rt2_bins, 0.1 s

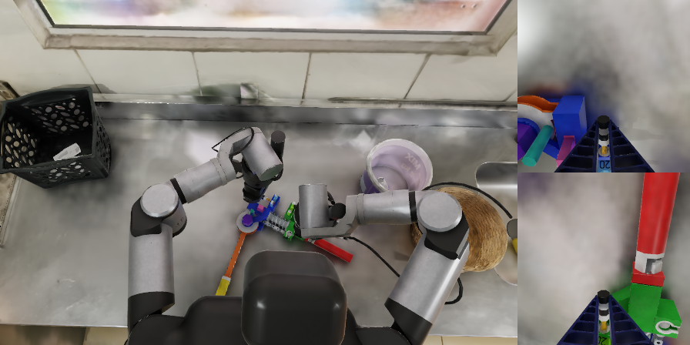R 359 -116 46, 23 -13 -97, -87 43 -26, 12. L 430 25 46, 1 2 -100, 89 -45 0, 13. Camera 7 32 1181, 40 0 -92, 3 -100 1

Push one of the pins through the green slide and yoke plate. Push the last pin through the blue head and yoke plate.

0 129 129 128 128 128 128 255 127 126 128 128 128 128 255
